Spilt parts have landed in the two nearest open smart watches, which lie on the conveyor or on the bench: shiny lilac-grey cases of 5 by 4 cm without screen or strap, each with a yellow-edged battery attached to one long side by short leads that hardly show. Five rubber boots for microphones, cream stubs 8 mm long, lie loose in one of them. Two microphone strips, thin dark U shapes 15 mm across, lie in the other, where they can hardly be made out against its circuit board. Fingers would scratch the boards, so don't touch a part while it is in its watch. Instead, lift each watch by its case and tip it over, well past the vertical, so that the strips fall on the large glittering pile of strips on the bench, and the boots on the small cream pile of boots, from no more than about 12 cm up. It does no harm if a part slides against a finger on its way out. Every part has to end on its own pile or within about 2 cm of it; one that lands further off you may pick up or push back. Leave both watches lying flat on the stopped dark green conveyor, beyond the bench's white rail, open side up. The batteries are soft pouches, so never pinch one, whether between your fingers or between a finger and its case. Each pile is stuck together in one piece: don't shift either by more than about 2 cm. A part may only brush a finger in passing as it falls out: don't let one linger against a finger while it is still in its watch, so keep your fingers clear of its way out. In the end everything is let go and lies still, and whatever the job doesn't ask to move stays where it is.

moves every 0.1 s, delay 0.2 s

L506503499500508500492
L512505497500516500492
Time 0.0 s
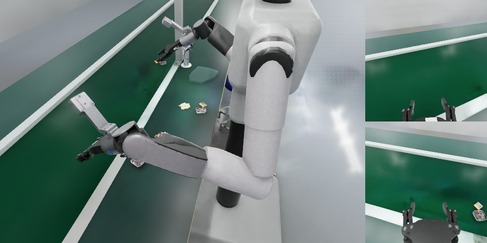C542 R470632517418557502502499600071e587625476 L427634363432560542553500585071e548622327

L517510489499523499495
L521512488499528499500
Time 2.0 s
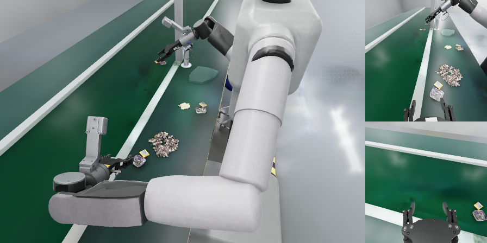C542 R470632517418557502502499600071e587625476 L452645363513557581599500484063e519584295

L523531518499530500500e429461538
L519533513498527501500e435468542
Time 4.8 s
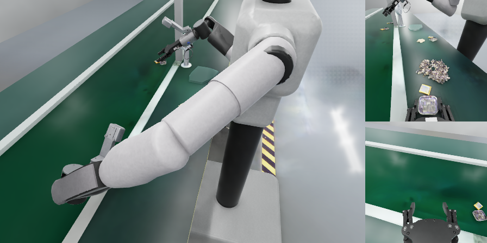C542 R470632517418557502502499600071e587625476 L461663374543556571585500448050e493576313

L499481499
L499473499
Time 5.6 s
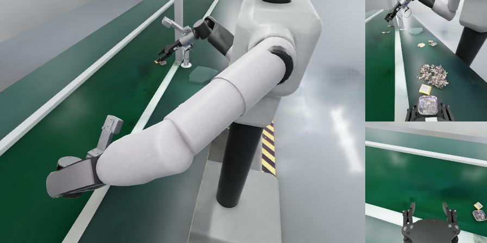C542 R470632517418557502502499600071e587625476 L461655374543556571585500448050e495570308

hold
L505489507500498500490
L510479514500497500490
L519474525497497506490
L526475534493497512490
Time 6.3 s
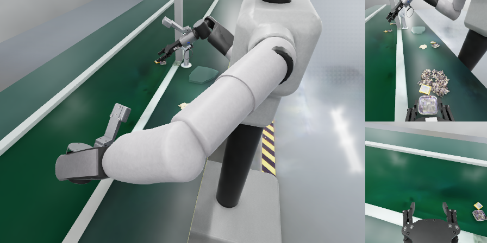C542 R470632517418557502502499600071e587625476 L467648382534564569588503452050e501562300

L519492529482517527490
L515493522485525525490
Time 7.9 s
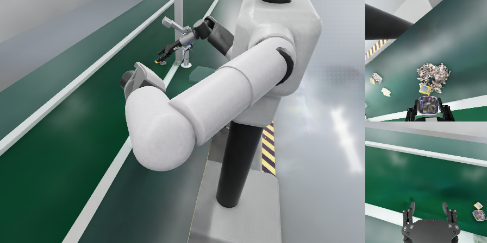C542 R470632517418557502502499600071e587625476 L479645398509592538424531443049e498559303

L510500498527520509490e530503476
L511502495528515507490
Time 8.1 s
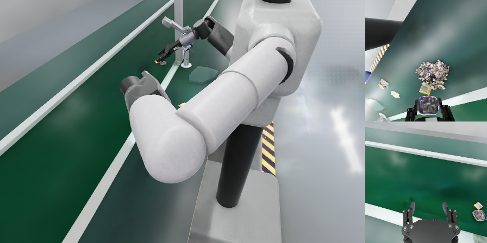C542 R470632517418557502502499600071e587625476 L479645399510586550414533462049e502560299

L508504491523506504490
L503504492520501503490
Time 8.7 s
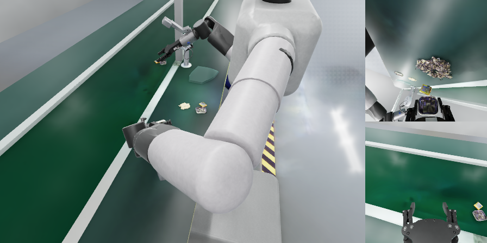C542 R470632517418557502502499600071e587625476 L481643398507552585406532488049e514561291

L503494495513494502490
L504491495513494503490
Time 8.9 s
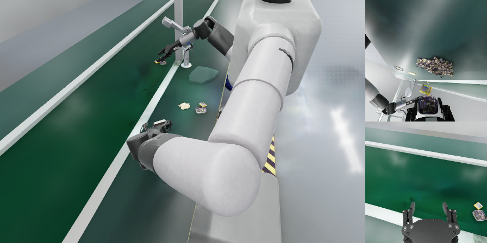C542 R470632517418557502502499600071e587625476 L481641398503543590406532488049e516562290

L503486496513495504490
L503484496512495504490
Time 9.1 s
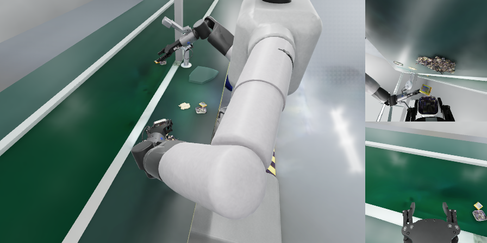C542 R470632517418557502502499600071e587625476 L482638398498533594406530487049e518562289

L502491497507497502490
L503499499
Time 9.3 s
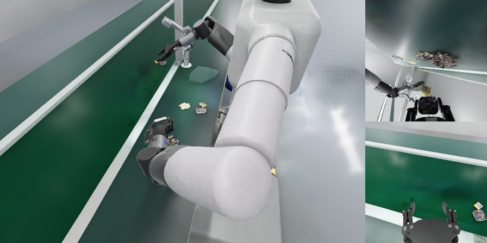C542 R470632517418557502502499600071e587625476 L482636397495527596405528487049e519561289

hold
hold
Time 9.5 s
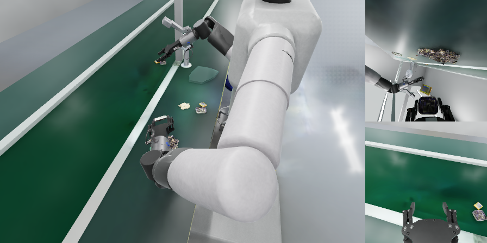C542 R470632517418557502502499600071e587625476 L482634397493523597405528486049e519561288

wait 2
L498501500498497490490
L496501501495495481490
L492499502493491473490
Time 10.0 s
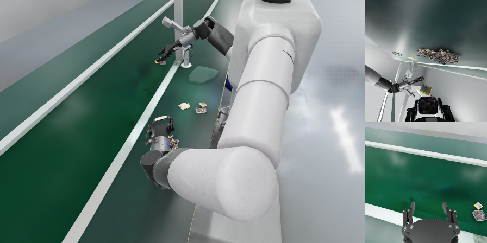C542 R470632517418557502502499600071e587625476 L482635397492525597407534484049e520561288

L487498504492487467490
L485499505493485464490
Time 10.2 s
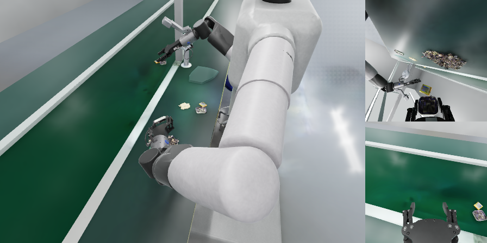C542 R470632517418557502502499600071e587625476 L481636397492530595414546478049e520561288

L483499505494483463490
L481500506495481464490
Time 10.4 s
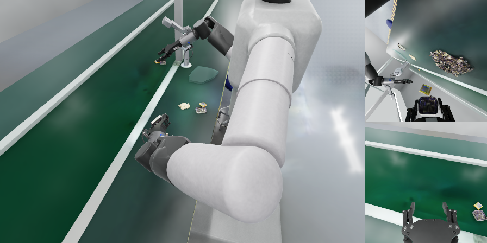C542 R470632517418557502502499600071e587625476 L478637397490539591438569463049e520560288

L481500507497480465490
L480501508500479465490
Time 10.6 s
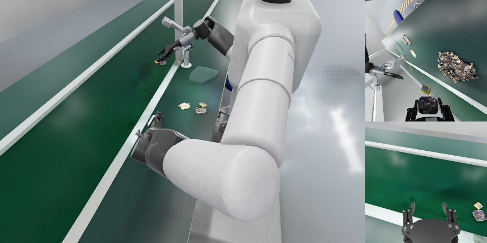C542 R470632517418557502502499600071e587625476 L474637398489546588466581453049e519560288

L477503507501478466490
L474505507502477466490
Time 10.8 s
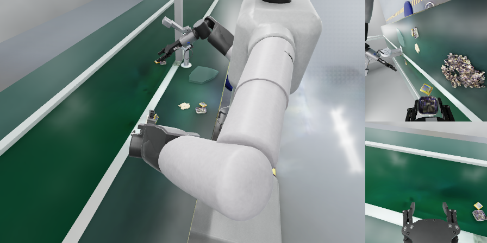C542 R470632517418557502502499600071e587625476 L471637399488549586488586450049e518560289

L473506508503477466490
L470509509504476467490e487515510
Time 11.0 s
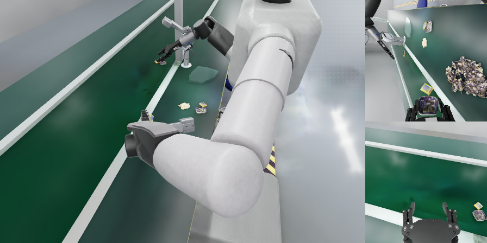C542 R470632517418557502502499600071e587625476 L466639400486552584528584453049e514562291

L468510509504475468490e487517510
L468514509505474467490
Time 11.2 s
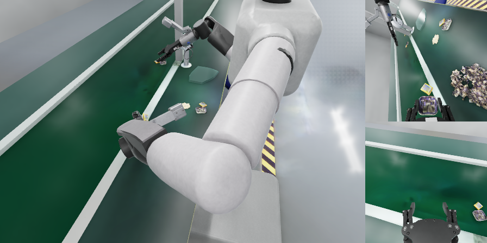C542 R470632517418557502502499600071e587625476 L459640402484553583555575463049e512564292

L467517510506474467490
L462520511507474468490
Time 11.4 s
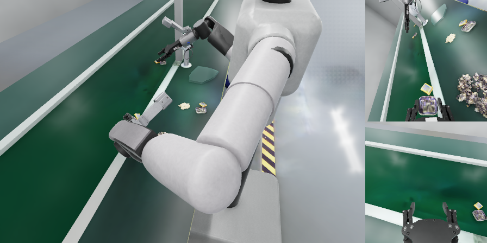C542 R470632517418557502502499600071e587625476 L453643404482555582578559478049e509567295

L459522511507473469490
L455529512507474472490
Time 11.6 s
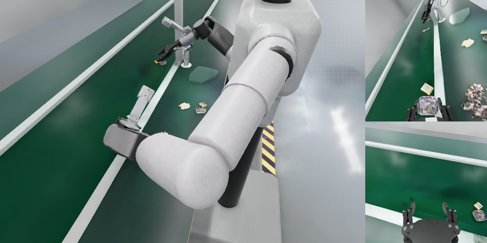C542 R470632517418557502502499600071e587625476 L446647406479555581592538498049e505570298

L454533514508475475490
L464536511506483483490
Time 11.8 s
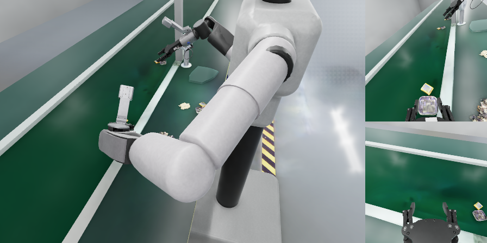C542 R470632517418557502502499600071e587625476 L437652408475556579597517518049e501575304

L475535508503491491490e493530526
L486528503501496496490e498523518
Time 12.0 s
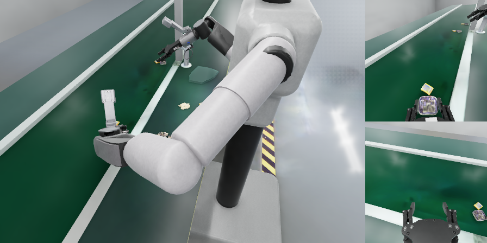C542 R470632517418557502502499600071e587625476 L429659410472556578595503532049e498580309

L493520502
L497510501
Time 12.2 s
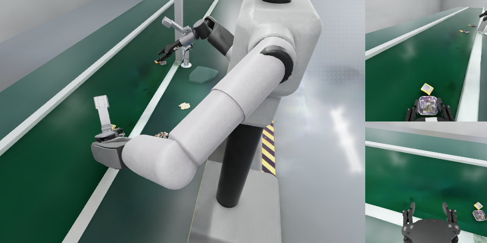C542 R470632517418557502502499600071e587625476 L426665411472556578594499535049e497584313

L498503501
hold
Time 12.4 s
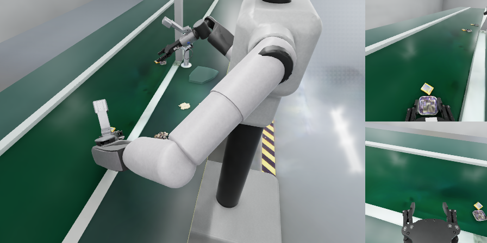C542 R470632517418557502502499600071e587625476 L426667411472556578594499535049e496586315

hold
L499501500500500501515
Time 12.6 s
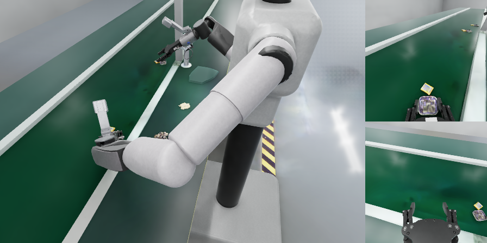C542 R470632517418557502502499600071e587625476 L426667411472556578594499535049e496586315

L499500500500500501515
L502487499499499500512
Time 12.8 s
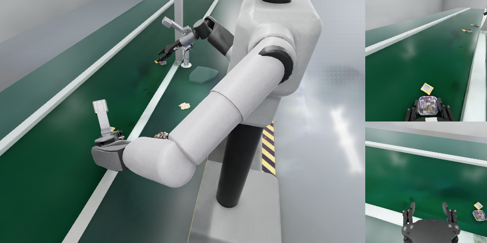C542 R470632517418557502502499600071e587625476 L426667411472556578594499535050e496586315

L505473498
L520466507
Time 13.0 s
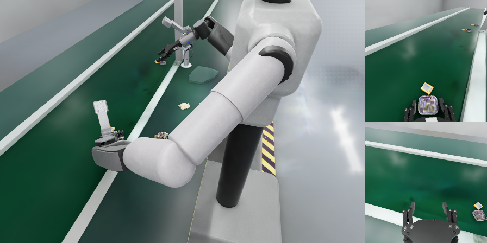C542 R470632517418557502502499600071e587625476 L427667411472557577594499535062e497585314

L535469516
L552477523502502500500
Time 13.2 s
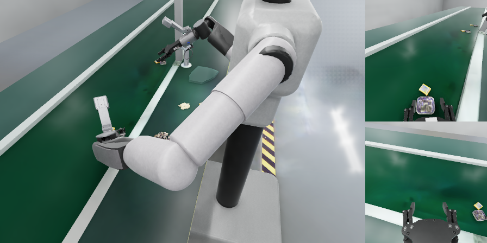C542 R470632517418557502502499600071e587625476 L429661411470557577593500536063e498583310

L558484522502503500500
L563490519502505500500e517503486
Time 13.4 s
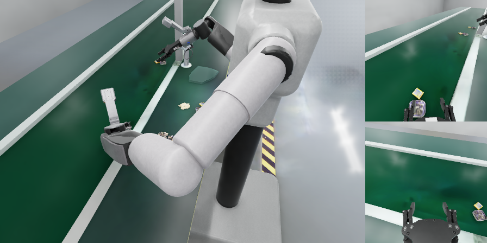C542 R470632517418557502502499600071e587625476 L438655416470556578593500536063e500581307

L565492518503507501500e517506488
L563493517504509501500
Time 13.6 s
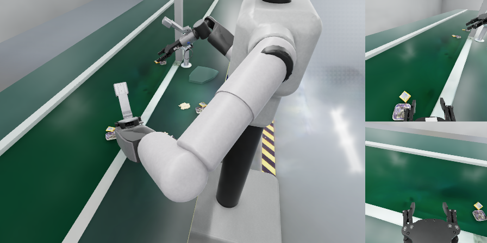C542 R470632517418557502502499600071e587625476 L451654420473555579595500532063e503581304

L563494517505510501500
L562496517505510501500
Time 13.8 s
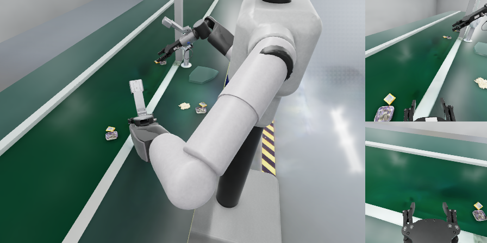C542 R470632517418557502502499600071e587625476 L463652424477553582596500527063e506582302

L564498517505510500500
L563498518504509500500
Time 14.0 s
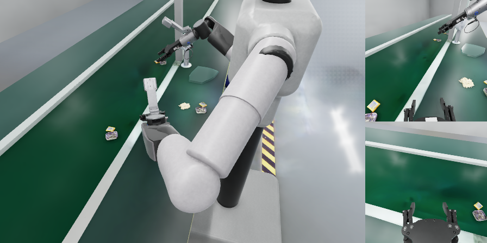C542 R470632517418557502502499600071e587625476 L472651426481550584598501521063e507582301

L563499521504508500500e510517503
L562501524504507500500e510524508
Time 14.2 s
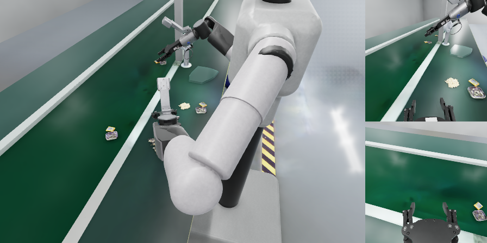C542 R470632517418557502502499600071e587625476 L487651430487547587599501514063e509584301

L560505525503505499500
L554508525502504499500
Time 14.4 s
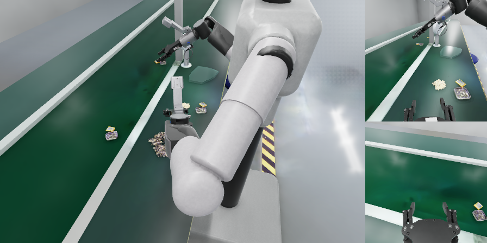C542 R470632517418557502502499600071e587625476 L499651435492545589600502509063e510588303

L551511524502504498500
L541511519502503499500
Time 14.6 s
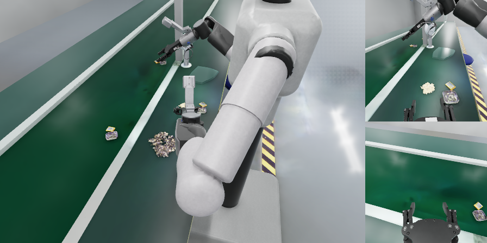C542 R470632517418557502502499600071e587625476 L510653440494544590600502506063e511594306

L533511515
L518506509
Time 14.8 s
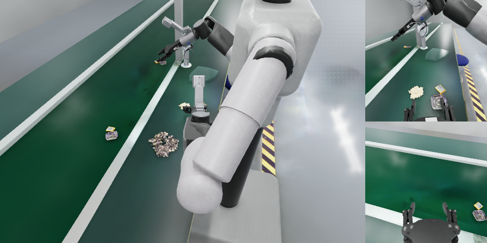C542 R470632517418557502502499600071e587625476 L518655444496543590600501504063e512598309

L507502504
hold
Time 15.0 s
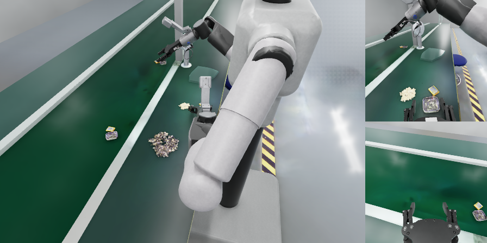C542 R470632517418557502502499600071e587625476 L523656446497542591600501503063e513601311

hold
hold
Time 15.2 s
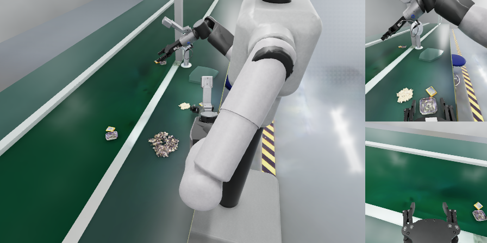C542 R470632517418557502502499600071e587625476 L523657446497543590600501503063e513601311

hold
L500506504501501500500
L500512507
L500514506500501499500
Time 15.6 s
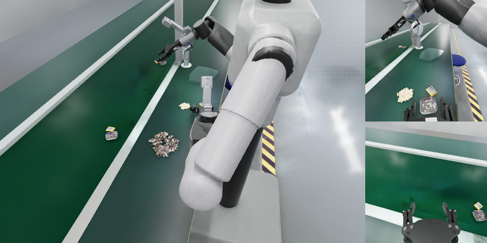C542 R470632517418557502502499600071e587625476 L523657446497542591600501503063e513601312

L501513504
L501509502
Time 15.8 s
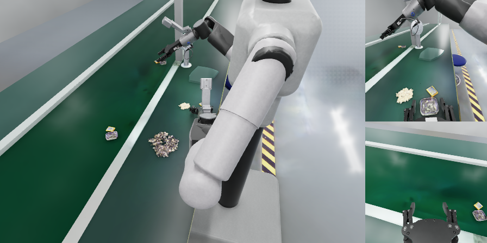C542 R470632517418557502502499600071e587625476 L523660448498542591600501502063e513603314

L502506501
L502502500500501500476
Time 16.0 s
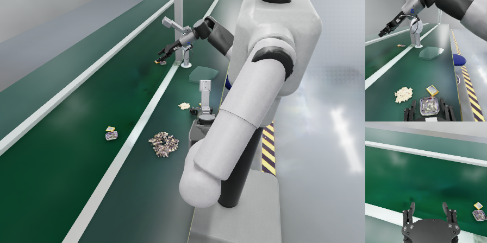C542 R470632517418557502502499600071e587625476 L522662448498542591600500502063e513604315

L501501500500501500476
L501500500500500500483
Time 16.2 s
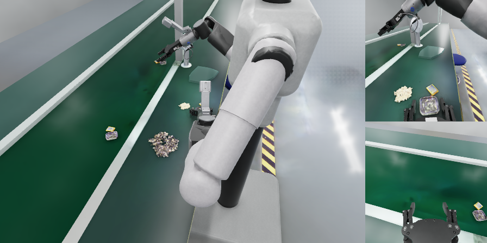C542 R470632517418557502502499600071e587625476 L523663448498542591600500502056e513604315

L500500500500500500490
L500500500500500500490
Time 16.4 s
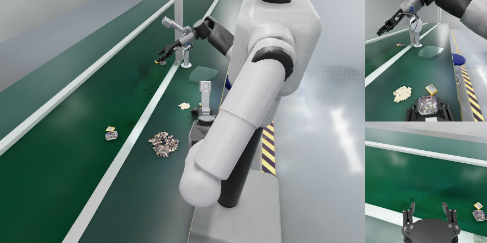C542 R470632517418557502502499600071e587625476 L523663448498542591600500502050e513604315

L500500500500500500490
L500496500
